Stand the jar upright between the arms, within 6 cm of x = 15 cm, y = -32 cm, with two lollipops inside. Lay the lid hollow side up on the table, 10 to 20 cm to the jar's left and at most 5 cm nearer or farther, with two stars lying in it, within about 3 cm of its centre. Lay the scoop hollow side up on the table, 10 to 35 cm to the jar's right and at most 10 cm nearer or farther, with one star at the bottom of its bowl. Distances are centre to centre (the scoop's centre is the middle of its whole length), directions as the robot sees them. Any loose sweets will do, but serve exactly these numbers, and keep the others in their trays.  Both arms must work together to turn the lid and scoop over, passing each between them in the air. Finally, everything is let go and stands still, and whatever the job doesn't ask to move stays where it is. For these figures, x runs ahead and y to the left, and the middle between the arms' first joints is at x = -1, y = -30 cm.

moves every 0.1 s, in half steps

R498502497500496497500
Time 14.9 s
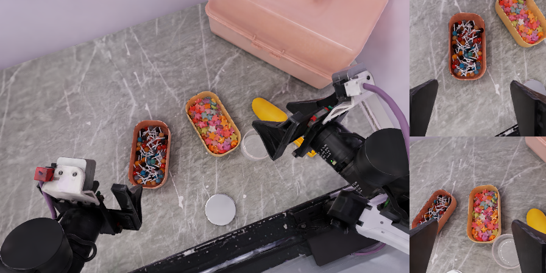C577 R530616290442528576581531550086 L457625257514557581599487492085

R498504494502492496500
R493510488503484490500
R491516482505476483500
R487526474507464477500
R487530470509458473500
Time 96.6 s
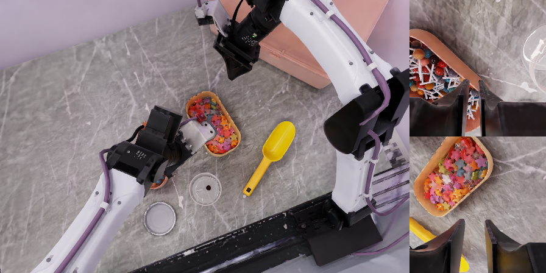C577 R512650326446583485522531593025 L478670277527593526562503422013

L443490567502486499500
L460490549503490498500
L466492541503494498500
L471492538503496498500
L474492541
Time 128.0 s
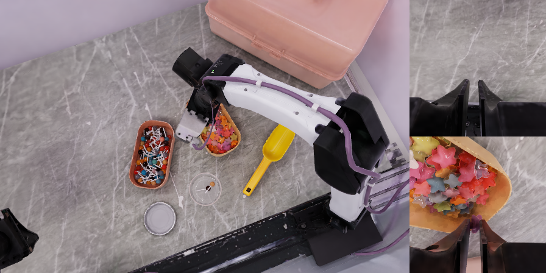C577 R496675317477597505410477537013 L403653230485593534591500540013

R489442402495502507500
R494462401492504503500
R499478402489506499500
R499484404489508499500
R496482404489510499500
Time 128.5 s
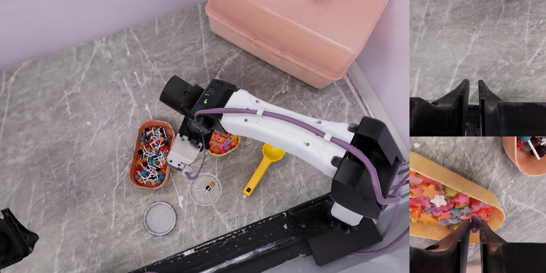C577 R491670297477597500410478537013 L403653230485593534591500540013

R495480402488510501500
R490478403488510501500
R489480405488508501500
R485480405487508500500
R482482405487510500500
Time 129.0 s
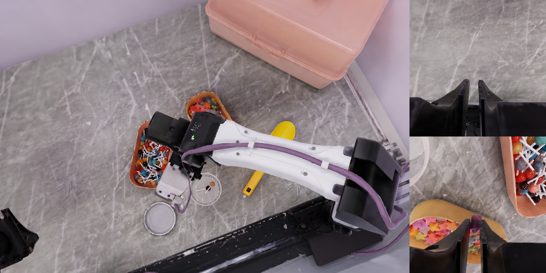C577 R488670279479597493409483539013 L403653230485593534591500540013

R479480408487510500500
R469478412488510501500
R462480416487510503500
R459486415487510500500
R459498415485510497500
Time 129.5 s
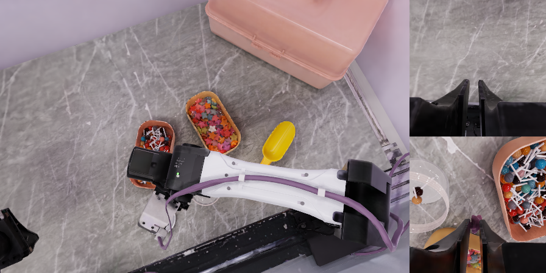C577 R481667261478597487410485542013 L403653230485593534591500540013

R459504415485508494500
R459504415485508494500
R456504418486508495500
R456508418486508495500
R458510424486508495500
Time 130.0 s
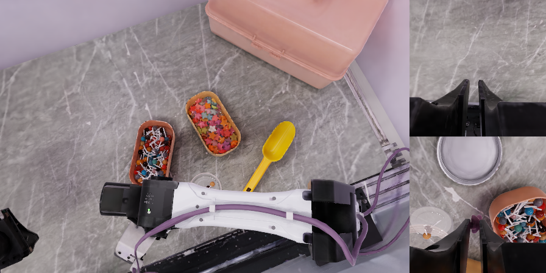C577 R471668246480596480411490544013 L403653230485593534591500540013

R461524431489508496500
R466532440491508495500
R473536450492506496500
R476526463494506499500
R480522475
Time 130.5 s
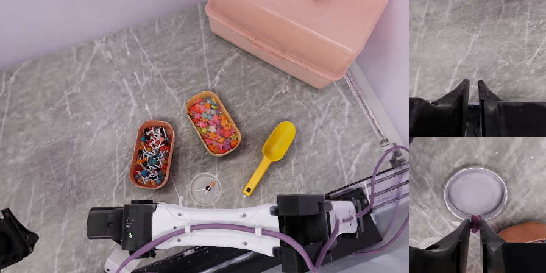C577 R467675236485596477411497546013 L403653230485593534591500540013

R477518480498504504500
R475518484498502504500
R475520484
R478520484
R479516486
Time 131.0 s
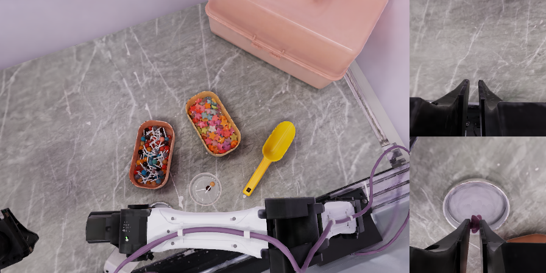C577 R466679234486596476411499546013 L403653230485593534591500540013

R480512488499502506500
R483514491
R485516491
R487512493
R489508493
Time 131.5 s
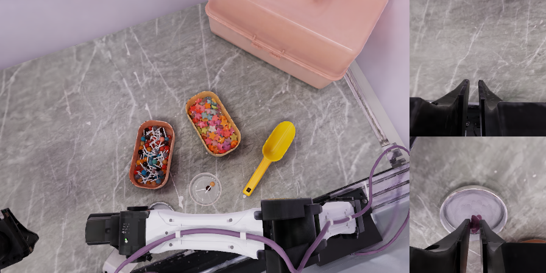C577 R465680233485596476412498547013 L403653230485593534591500540013

R492508493
R493508495
R493508495
R493508495
R496508495
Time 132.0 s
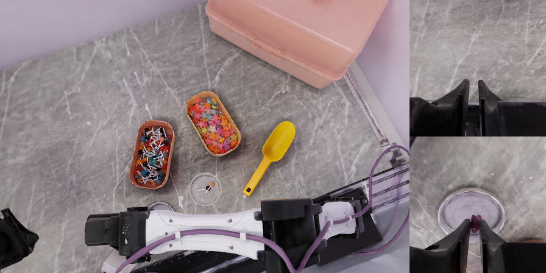C577 R464680233484596476412497547013 L403653230485593534591500540013

R499508496
R502506499
R501504502
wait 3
R501504502500500497500
R503506500
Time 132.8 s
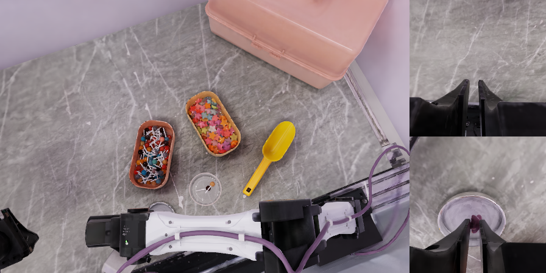C577 R464682232484596476412497547013 L403653230485593534591500540013

R503514500501500494500
R503514498
R502512499
R500506497500500497500
R498500497502500499514
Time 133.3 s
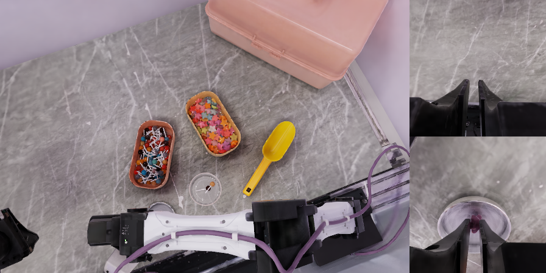C577 R464685232487596476412499547013 L403653230485593534591500540013

R498500497502500499513
R498500497502500499510
R496494498
R494488499
R494486499
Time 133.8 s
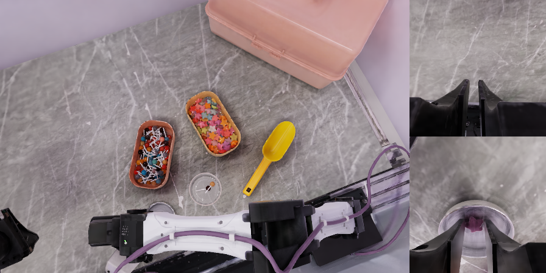C577 R465686232488596476412501547025 L403653230485593534591500540013

R493478501501500504500
R496474501502500506500
R494456502502500509500
R494438502501500514500
R498414514501502517500
R503392526499504521500
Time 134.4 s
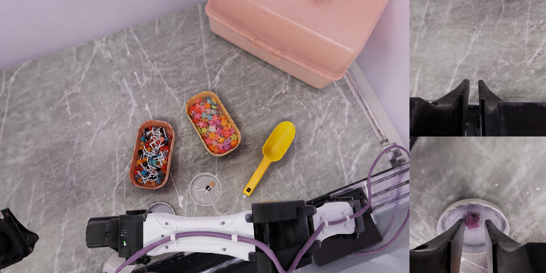C577 R463683231485596476412498547025 L403653230485593534591500540013

R519390551498506520500
R539404569497508512500
R543434571497508505500
R548458574496508501500
R553472568493504498500
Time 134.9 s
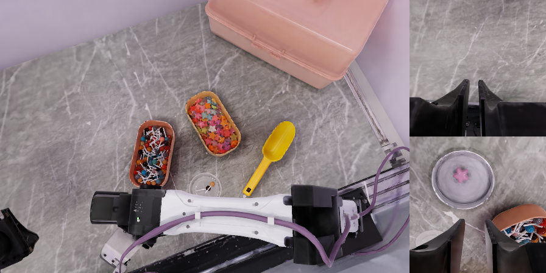C577 R468671243478595477416493554025 L403653230485593534591500540013

R559474566493502498500
R559468573493504501500
R559464576494504502500
R558466571494504502500
R558470571493502501500
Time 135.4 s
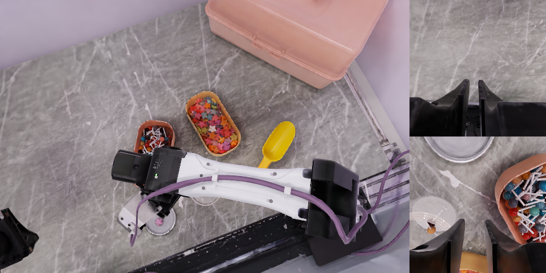C577 R477671258480595476420498560025 L403653230485593534591500540013

R560476570493502501500
R561478569492502499500
R563478568492502499500
R563474568493502501500
R562474563493502501500
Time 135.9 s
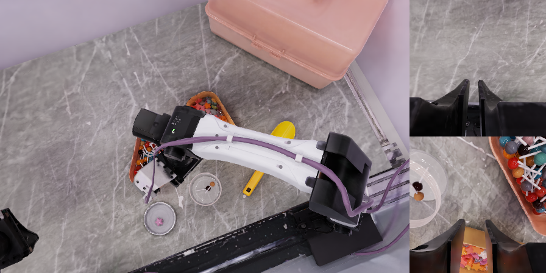C577 R486671274481595475424502565025 L403653230485593534591500540013

R565474564493502501500
R565474564492502499500
R564476562492502499500
R562480563493502501500
R554484562494500502500
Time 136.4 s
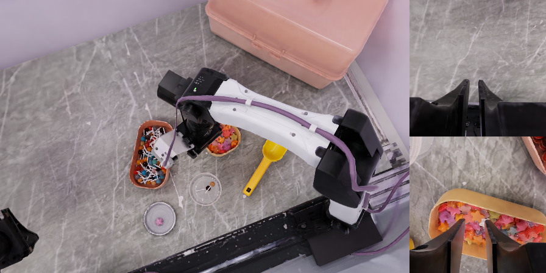C577 R497670289482595474429506570025 L403653230485593534591500540013

R549490556494500502500
R534490537494496502500
R529502528493496501500
R526510520492496499500
R525516519492496499500
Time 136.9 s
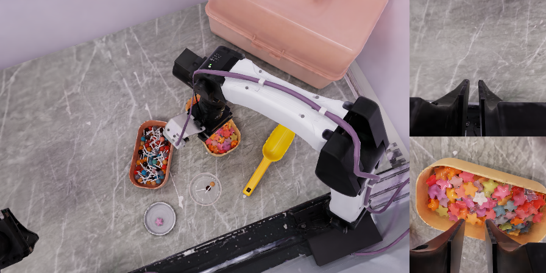C577 R502670297482595474430506571025 L403653230485593534591500540013

R526514520492498499500
R521508517493498501500
R516504510493496501500
R513506507494496502500
R514508505494496502500
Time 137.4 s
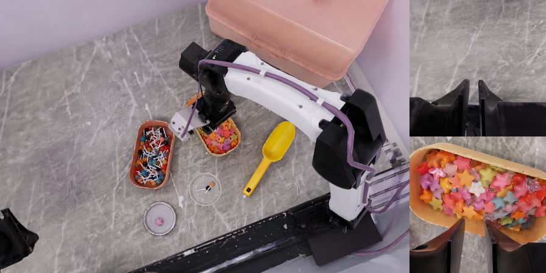C577 R505672301482595473430507571025 L403653230485593534591500540013

R517512505493498501500
R517514505493498501500
R514514502493498501500
R512510499493498501500
R509508495494498502500
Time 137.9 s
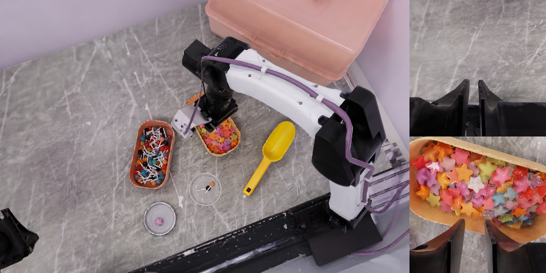C577 R506673303482595473430507571025 L403653230485593534591500540013

R509506495494498502500
R509506495494498502500
R509508495494498502500
R509506495
R506504495
R500500497
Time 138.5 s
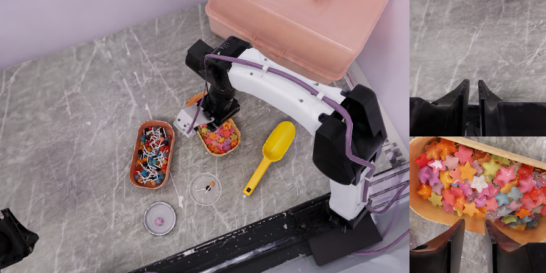C577 R507674303482594471429508570025 L403653230485593534591500540013

hold
hold
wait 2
R502502499496502501500
R503504498491502505500
R506512498485504510500
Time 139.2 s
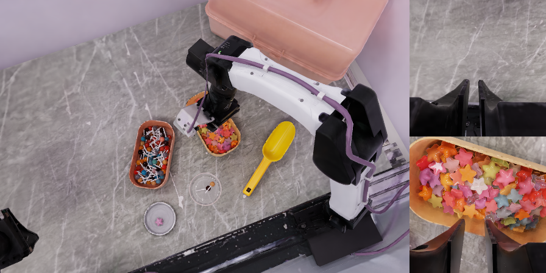C577 R507674302480593469429508570025 L403653230485593534591500540013

R510520497479506512500
R509528493478504507500
R505530491482502504500
R500528487487500500500
R500524487489498499500
